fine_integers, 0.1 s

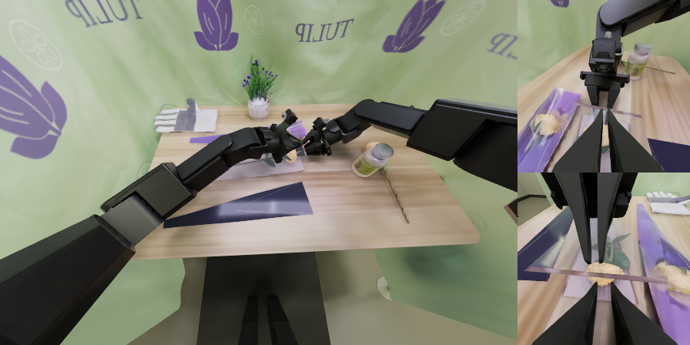R 539 -134 27, -19 85 -50, 98 21 -1, 19. L 526 -115 86, 26 -90 -36, -95 -30 3, 6. Base. Camera 218 19 465, 48 -2 -88, -2 -100 1
53863,-13401,2749,-13823,-17114,-7905,1870,52648,-11455,8649,17339,-12488,11625,650,0,0,0

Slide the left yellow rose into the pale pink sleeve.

53586,-12442,2880,-13602,-17127,-7931,1830,52649,-11455,8650,17339,-12488,11625,96,0,-1,5
